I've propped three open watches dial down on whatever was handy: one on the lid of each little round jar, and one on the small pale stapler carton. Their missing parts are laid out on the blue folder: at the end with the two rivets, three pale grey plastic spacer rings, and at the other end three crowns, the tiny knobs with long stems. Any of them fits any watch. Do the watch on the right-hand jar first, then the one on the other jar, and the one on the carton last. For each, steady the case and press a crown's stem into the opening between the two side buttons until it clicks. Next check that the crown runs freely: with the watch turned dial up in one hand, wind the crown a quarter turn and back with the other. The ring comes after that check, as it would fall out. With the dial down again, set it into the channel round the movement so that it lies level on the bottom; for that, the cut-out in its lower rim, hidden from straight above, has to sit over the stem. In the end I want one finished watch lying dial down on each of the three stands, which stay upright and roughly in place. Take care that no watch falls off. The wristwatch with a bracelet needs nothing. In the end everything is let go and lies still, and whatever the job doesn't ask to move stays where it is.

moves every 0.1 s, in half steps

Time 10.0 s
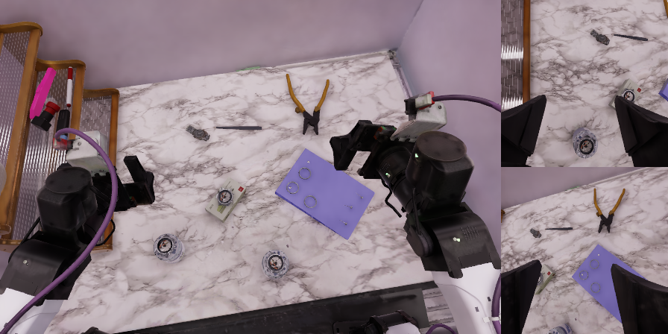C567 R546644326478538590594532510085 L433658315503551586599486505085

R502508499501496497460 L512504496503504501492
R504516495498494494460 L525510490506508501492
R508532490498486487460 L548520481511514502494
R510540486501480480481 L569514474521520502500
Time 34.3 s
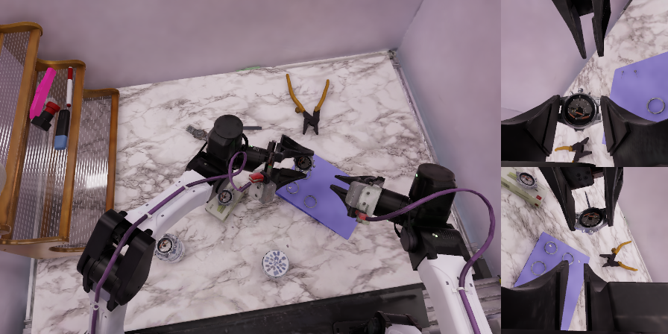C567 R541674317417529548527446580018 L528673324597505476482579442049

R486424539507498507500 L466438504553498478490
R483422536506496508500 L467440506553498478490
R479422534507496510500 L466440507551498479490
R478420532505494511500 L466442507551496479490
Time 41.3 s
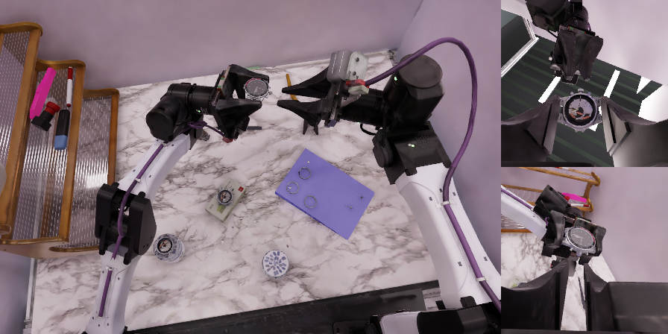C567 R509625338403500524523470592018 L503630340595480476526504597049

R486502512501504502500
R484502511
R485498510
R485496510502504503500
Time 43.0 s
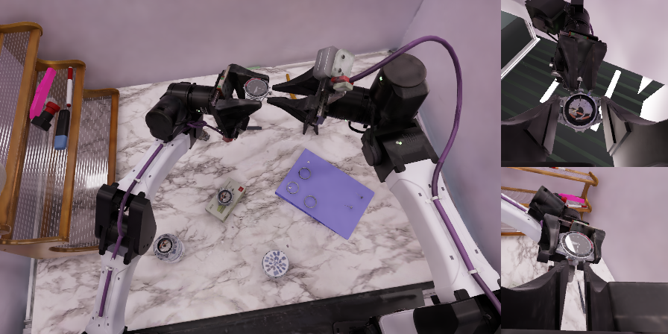C567 R505626340403500526525470592018 L503629340595480475526503597049

L499504503
L499504503
L501504502
L501504502
L501504502
L499504503
L501504502
L501504502
L501504502
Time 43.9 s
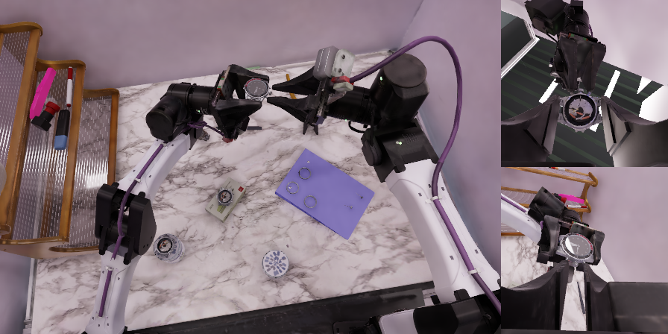C567 R505625340403499526525470592018 L503630340595480476526504597049

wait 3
R499500498
R499498496
R499498496498500501483
R499498496498500501483
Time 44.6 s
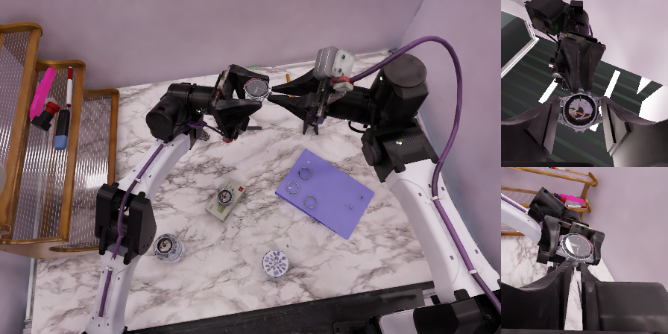C567 R505625340403499526525470592008 L503630340595480476526504597049

R501498497498500501490
hold
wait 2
R499498498488500504496
R497498499477500506496
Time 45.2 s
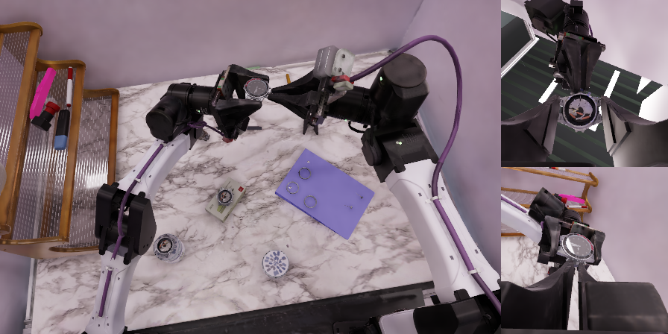C567 R505625340404499526525472593005 L503630340595480476526504597049

R497498502464500511496
R496496505453500513496
R497496507445498516496
R499496506441498517496
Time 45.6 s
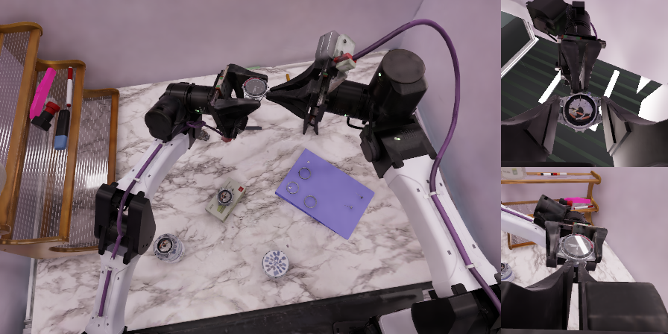C567 R504625341404499527527492596005 L502630341595480476525504597049

R502498503438498516496
R501496502438496516496
R502498503438496516496
R501498502438496516496
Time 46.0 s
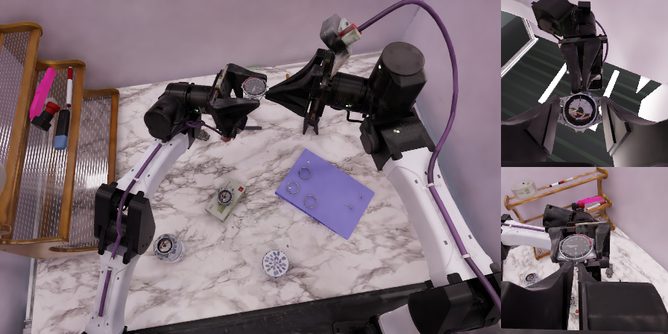C567 R504626341404499527527517595005 L502630341595480476525504597049

R504498502438498516496
R504498502436498517496
R504498502436498517496
R502498503436496517496
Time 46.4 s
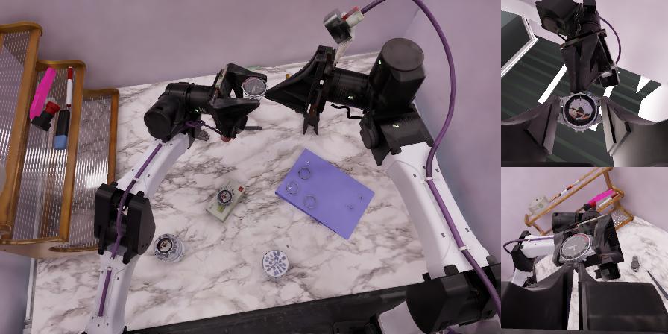C567 R504626341404500528524549584005 L502630341595480476525504597049

R502500503439496518496
R502500503439496518496
R502500503441496517496
R502500503441496517496
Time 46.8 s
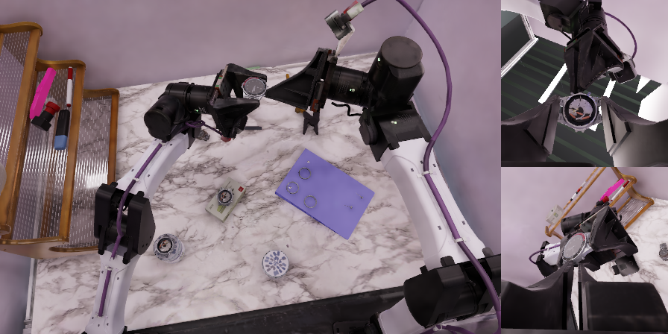C567 R504626342404500527519573566005 L502630341595480476525504597049

R502502503441496517496
R503502505439496518496
R503502505439498518496
R503502505441498517496
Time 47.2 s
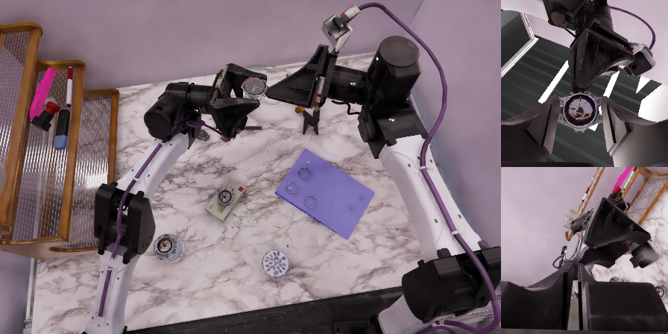C567 R504627342404500527512590542005 L502630341595480476525504597049

R504504502447498515496
R505504504454498515496
R504504502468498510496
R504504502481498508496
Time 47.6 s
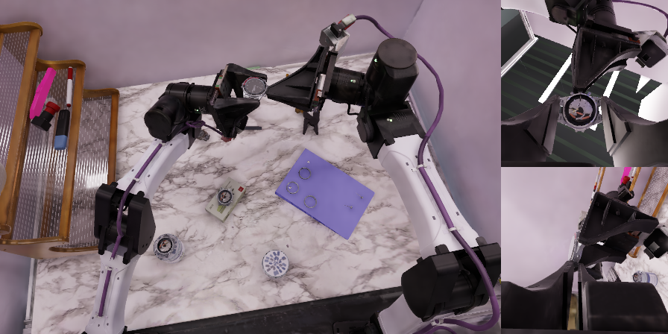C567 R504627342404500527506597523005 L502629341595480476525504597049

R504502502503500501496
R504502502519500496496
R503500501536500492496
R503498501550500488496
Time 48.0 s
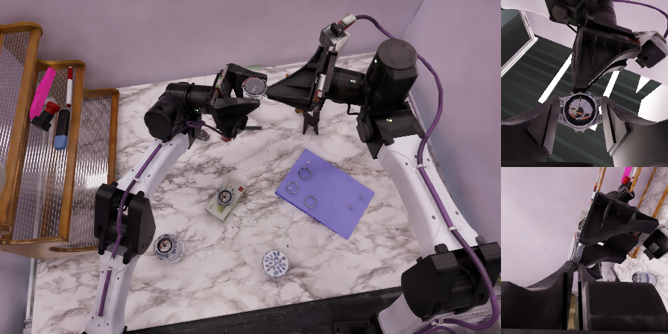C567 R504627342404499526506597524005 L502630341595480476525504597049

R502498499559500483496
R502494499564500483496
R501492497565502482496 L501496497
R501492497565502482496 L501496497
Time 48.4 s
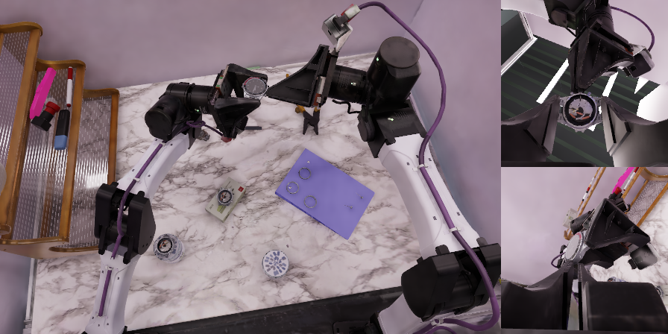C567 R504627342403499525512587548005 L502630341595480477525505597049

R499492496565502482496 L499496496
R498492494565504482496 L499496496
R500492493565504482496 L499496496
R500492493565504482496 L499496496
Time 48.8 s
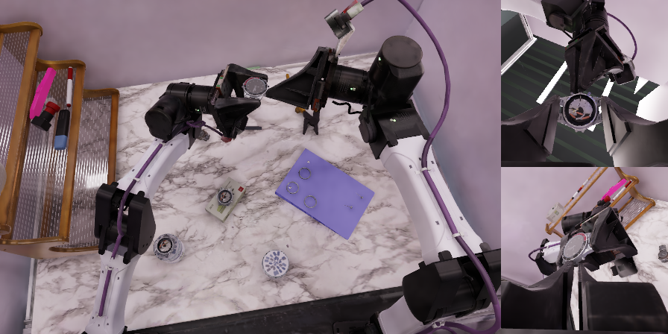C567 R505627342403498525518566573005 L502630341595481476525505597049

R499492491565504482496 L498496497
R497492492565504482496 L498496497
R497492492565506482496 L498496497
R498492494565506482496 L499496498
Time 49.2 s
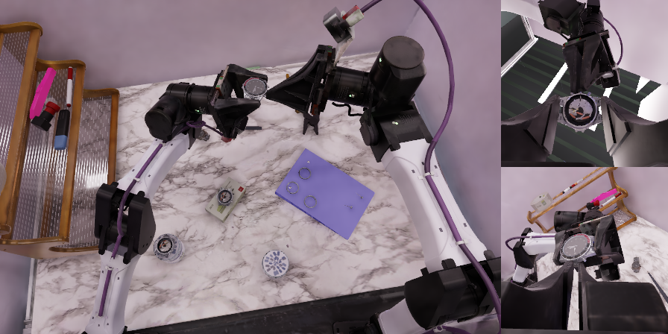C567 R504626342403499524521545587005 L502630341595480476525504597049

R498494494565506482496
R498494494565506482496
R500496493566506483496
R500496493566506483496
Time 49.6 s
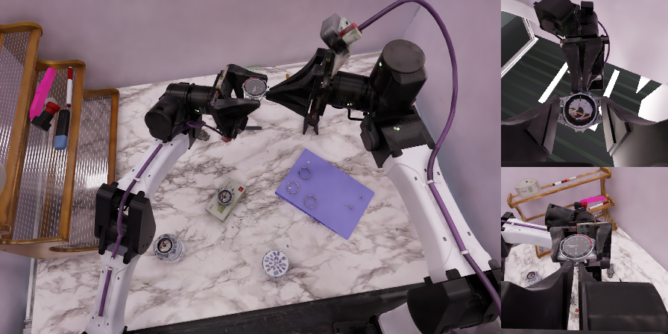C567 R504626341403499525524513596005 L502630341595480476525504597049

R498496494566506483496
R497496492566504483496
R498496494562504484496
R497496492556502486496
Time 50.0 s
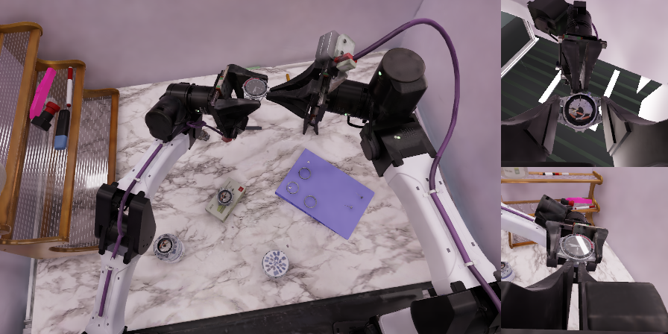C567 R504626341403499526526485596005 L502630341595480476525504597049

R497498495539502490496
R497498495526502492496
R498498497517502496496
R498498497511502498496
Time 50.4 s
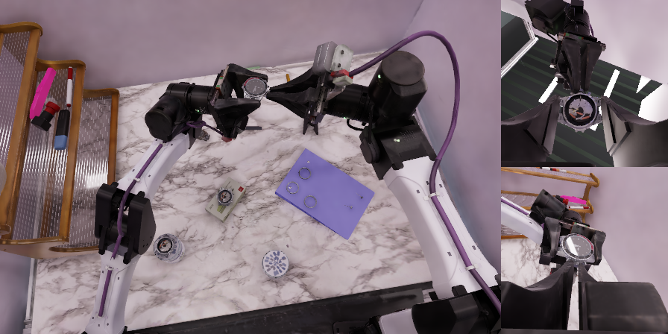C567 R504625341403499525525474593005 L502630341595480476525504597049

R498498494508502497496
R498498494506502498496
R498498494
R498500497
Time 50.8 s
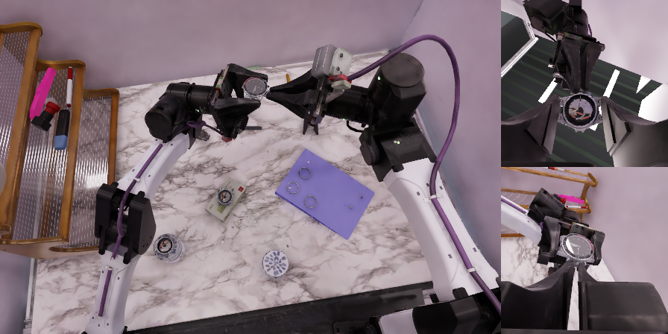C567 R504625341404499527526471592005 L502630341595480476525504597049

R498500497
R498500497
R498500497
R499498496
R498500497
R498500497
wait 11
R501500497500498500514
R501500497500500500514
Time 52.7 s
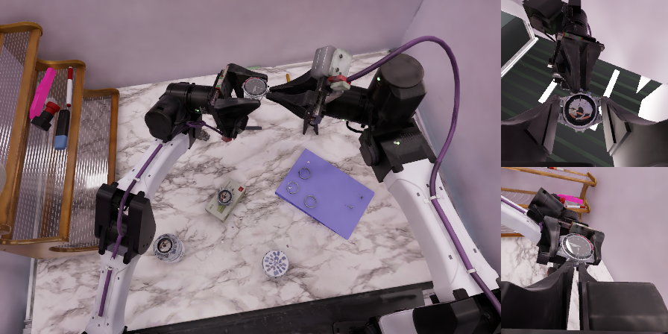C567 R504625341404499527526470592009 L502630341595480476525504597049

R501500497500500500512
R503500501500500500506
R503498501500500500506
R501498502500500500506
R501498502500500500506
R501498502500500500506
R508498502500500500506
R513498501500502500506
R525498497500500500506 L502498499494500499490
R535500495500500500506 L503498498490500500490
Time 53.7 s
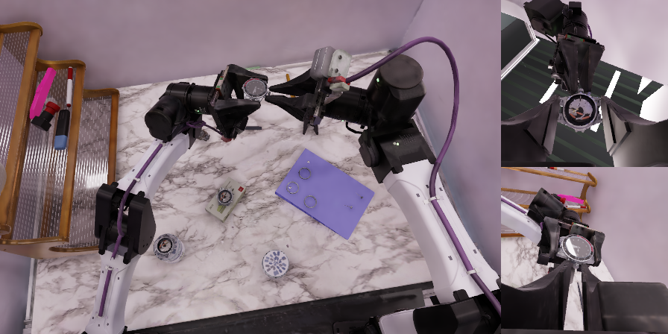C567 R504625340404499527526470592012 L502630340595481476526503597049

R551500489500500500506 L503498498478500500490
R563498486500500500506 L502496499467498501490
R565496484500504500506 L493492497454496500490
R561500487497508499500 L488484494447494500490
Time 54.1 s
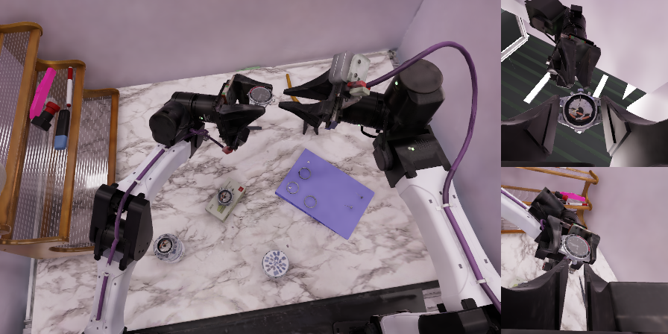C567 R511625338404499527526471592018 L504635339596481477526520594049

R548520491487510499530 L486478487444492497490
R539536497478514500530 L485478486443492495490
R533552502468518500521 L485484486442490494490
R528560502464522501500 L486494490439490493490
